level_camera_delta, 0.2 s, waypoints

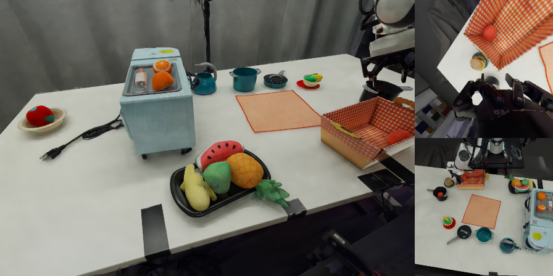R 563 282 610, 39 92 -2, -85 37 38, 65. Camera 437, -2 63 78, 100 3 0

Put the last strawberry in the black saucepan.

R459498404494477485499
